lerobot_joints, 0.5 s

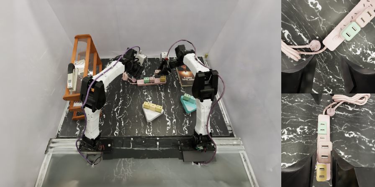R joints 8 132 117 -57 -65 -80, 472 -101 147, 0 92 -40, 99 6 14, 26. L joints -26 122 106 -38 8 12, 465 54 124, 46 -38 -80, -65 -76 -1, 45. Camera -121 9 845, 51 2 -86, 0 -100 -3
{"right_j1.pos": 7.7, "right_j2.pos": 132.3, "right_j3.pos": 116.8, "right_j4.pos": -57.4, "right_j5.pos": -65.4, "right_j6.pos": -79.8, "right_grip.pos": 30, "left_j1.pos": -26.0, "left_j2.pos": 122.0, "left_j3.pos": 106.3, "left_j4.pos": -38.2, "left_j5.pos": 8.3, "left_j6.pos": 11.8, "left_grip.pos": 51}

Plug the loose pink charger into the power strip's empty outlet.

{"right_j1.pos": 7.5, "right_j2.pos": 135.1, "right_j3.pos": 119.2, "right_j4.pos": -61.2, "right_j5.pos": -65.2, "right_j6.pos": -82.9, "right_grip.pos": 0, "left_j1.pos": -26.3, "left_j2.pos": 123.0, "left_j3.pos": 102.9, "left_j4.pos": -33.8, "left_j5.pos": 8.5, "left_j6.pos": 11.3, "left_grip.pos": 1}
